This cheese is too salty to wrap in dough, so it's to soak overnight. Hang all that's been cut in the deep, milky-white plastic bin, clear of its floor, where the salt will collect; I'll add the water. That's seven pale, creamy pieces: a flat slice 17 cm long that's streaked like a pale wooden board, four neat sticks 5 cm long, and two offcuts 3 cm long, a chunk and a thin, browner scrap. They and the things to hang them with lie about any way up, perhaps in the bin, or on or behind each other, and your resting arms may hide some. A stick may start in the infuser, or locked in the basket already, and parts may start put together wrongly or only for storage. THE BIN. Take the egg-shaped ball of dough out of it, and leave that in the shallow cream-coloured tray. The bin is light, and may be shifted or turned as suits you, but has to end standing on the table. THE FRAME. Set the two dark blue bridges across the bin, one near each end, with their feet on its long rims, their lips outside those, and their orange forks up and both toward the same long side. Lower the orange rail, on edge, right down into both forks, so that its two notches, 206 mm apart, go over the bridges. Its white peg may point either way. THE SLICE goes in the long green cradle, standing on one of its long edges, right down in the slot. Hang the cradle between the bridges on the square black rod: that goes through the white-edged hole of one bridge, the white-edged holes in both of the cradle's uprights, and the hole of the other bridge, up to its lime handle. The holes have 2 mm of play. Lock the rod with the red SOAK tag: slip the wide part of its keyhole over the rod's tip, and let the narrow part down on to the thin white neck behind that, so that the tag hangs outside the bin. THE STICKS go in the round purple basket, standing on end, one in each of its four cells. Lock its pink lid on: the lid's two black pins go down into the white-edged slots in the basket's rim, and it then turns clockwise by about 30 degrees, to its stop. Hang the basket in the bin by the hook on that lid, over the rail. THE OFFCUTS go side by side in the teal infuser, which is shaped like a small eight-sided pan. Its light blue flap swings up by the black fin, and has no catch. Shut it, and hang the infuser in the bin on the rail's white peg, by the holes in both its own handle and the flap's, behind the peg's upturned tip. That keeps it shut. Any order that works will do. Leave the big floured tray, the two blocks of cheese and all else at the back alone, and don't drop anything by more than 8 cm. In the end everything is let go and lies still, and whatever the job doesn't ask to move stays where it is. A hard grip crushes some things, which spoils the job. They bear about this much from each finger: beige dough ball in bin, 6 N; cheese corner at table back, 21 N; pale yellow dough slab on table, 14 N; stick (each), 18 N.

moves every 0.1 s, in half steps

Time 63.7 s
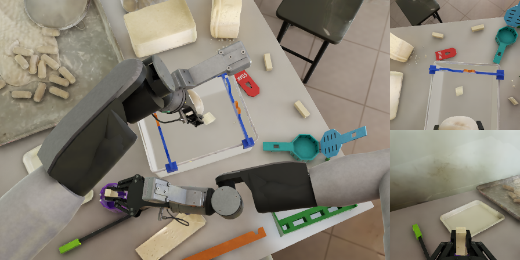C571 R451713284402520510510500600014e591673286 L497690328523592530544518412062e430637246

R485504494
R487504494499502504500
R487502494500502506500
R487504494
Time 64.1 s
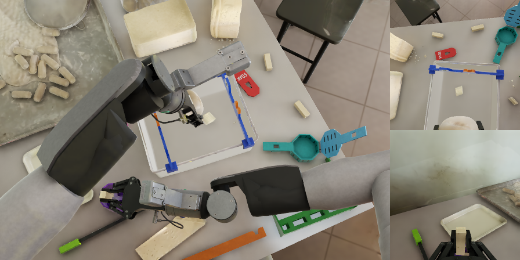C571 R448714283402517511511500599014e588675285 L497690328524592530544517412062e430637246

R489504495 Le498482499
R495500496 Le500482500
L495498503
hold
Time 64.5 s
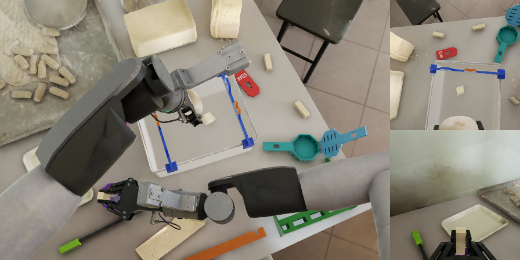C571 R447714282402516511511500599014e587676285 L497690328523592531544518412062e430635246

L503500497
hold
hold
hold
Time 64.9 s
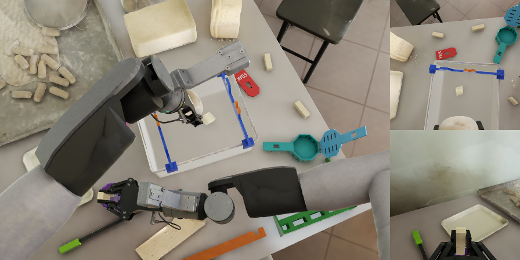C571 R447714282402516511511500599014e587676285 L497690328524592530544517412062e430635246

hold
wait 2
L504500501e502502501
L512498503503502497500e502516501
L524496505505504489500e501534498
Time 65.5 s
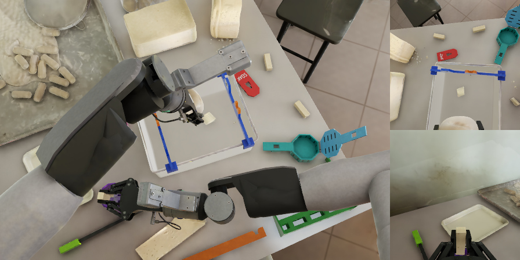C571 R447714282402516511511500599014e587676285 L498689329525591532544519412062e430637246

L534496506507506483500e500554494
L533492509510504480500e503570490
L528488512513500477500e504582485
L514486517515496475500e507592475
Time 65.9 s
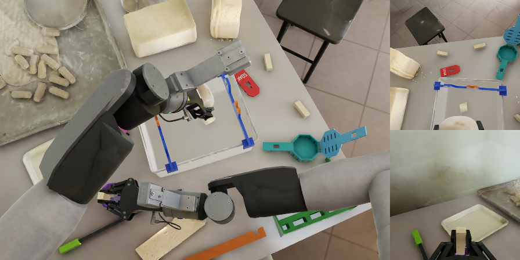C571 R447714282402516511511500599014e587676285 L503687331535585538544521413062e430648244

L493488523516492473500e509600467
L466494525516486473500e513604456
L433504524514478475500e516606446
L403520518511470478500e521604435
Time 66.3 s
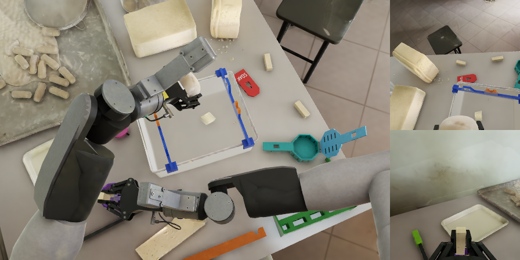C571 R447714282402516511511500599014e587676285 L493685338542572555558525423062e433670234

L372540509509464484500e524600426
L346560493505460489500e528592419
L327578473500456494500e529582413
L316594451494454498500e530572411
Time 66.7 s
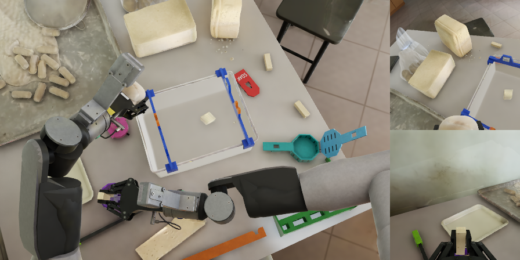C571 R447714282402516511511500599014e587676285 L465694338530567568577525441062e438686221

L317604428489454503500e530560411
L324608410486456506500e529550413
L340602398485462508500e528540419
L362590393483466508500e525530428
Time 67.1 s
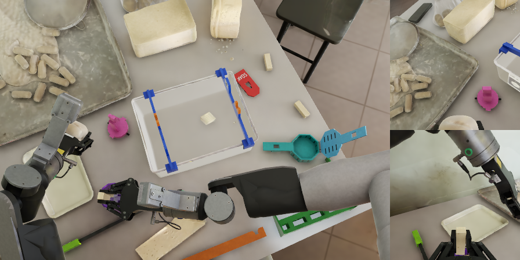C571 R447714282402516511511500599014e587676285 L425716319502575566590527467062e444697203

L389574401484472506500e521520442
L423552421488480505500e515514456
L454532449493488504500e510508472
L483514479e506504487
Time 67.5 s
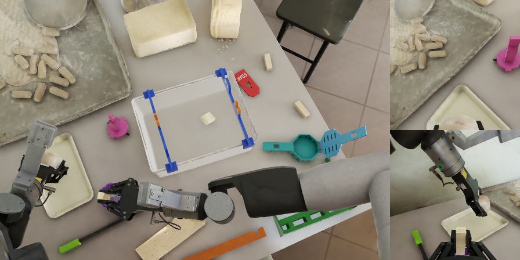C571 R447714282402516511511500599014e587676285 L411725306491579560593529476062e446699195

L498504493
hold
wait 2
L501516498
L500528500
